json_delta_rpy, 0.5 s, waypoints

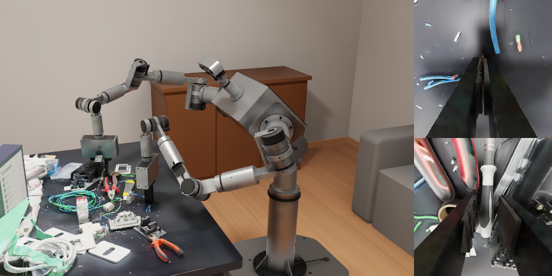R 778 -206 36, -4 -11 -99, 93 -37 0, 24. L 643 58 12, 0 0 -100, -49 -87 0, 2. Base. Camera 965 1607 833, -32 -88 -34, -94 34 0

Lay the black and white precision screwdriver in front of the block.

{"right": {"position": {"x": -0.3, "y": 0.3, "z": 1.2}, "rotation": {"roll": -0.1, "pitch": 0.2, "yaw": -0.1}}, "left": {"position": {"x": -5.0, "y": 3.9, "z": 0.0}, "rotation": {"roll": 0.0, "pitch": -0.2, "yaw": -2.3}, "grip": 0.23}, "base": {"forward": -0.8, "left": -0.4, "turn_left": 0.0}}
